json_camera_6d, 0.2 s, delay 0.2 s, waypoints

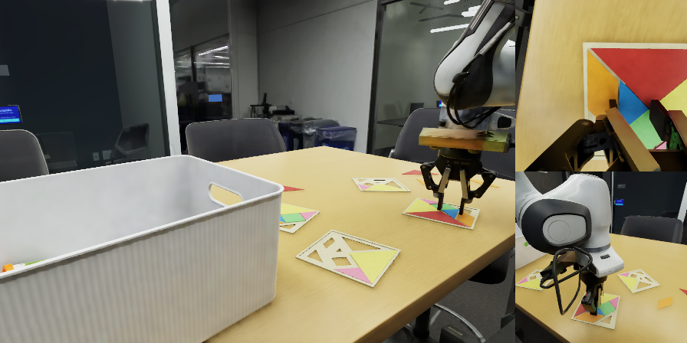R 425 78 666, 2 97 26, -76 -16 63, 37. Camera 273, -2 -97 -26
{"arm": {"position": [0.425, 0.078, 0.666], "rotation": [-0.646, 0.206, -0.735, -0.763, -0.155, 0.627], "gripper": 0.037}}

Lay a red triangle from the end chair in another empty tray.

{"arm": {"position": [0.425, 0.078, 0.663], "rotation": [-0.646, 0.204, -0.735, -0.763, -0.154, 0.628], "gripper": 0.018}}
